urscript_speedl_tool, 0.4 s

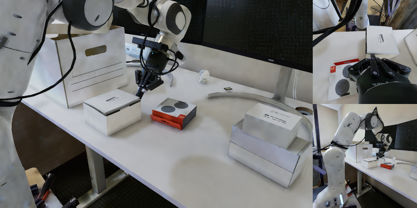R -61 387 785, -46 74 -49, -73 0 69, 0. Camera 472, 0 48 88, 100 0 0

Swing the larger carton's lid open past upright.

speedl(in_tool([0.002, 0.002, -0.003, 0.00, 0.00, 0.00]), a=5)
rq_move(255)
